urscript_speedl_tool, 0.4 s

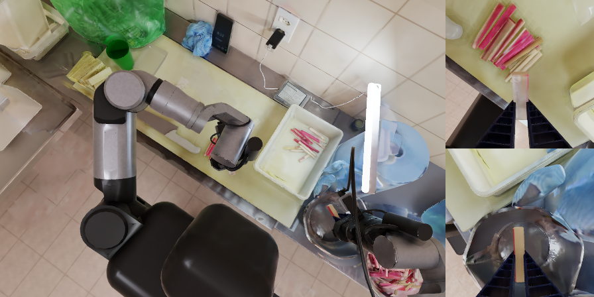R 364 858 -4, -16 94 31, 89 0 46, 14. L 26 878 164, -1 100 0, 97 1 25, 17. Camera 962, 0 97 25, 100 0 0

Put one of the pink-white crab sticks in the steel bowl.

speedl(in_tool([-0.075, 0.078, 0.071, 0.00, 0.00, 0.00]), a=5) # right
rq_move(228) # right
speedl(in_tool([-0.116, 0.039, 0.021, -0.01, 0.00, -0.49]), a=5) # left
rq_move(218) # left
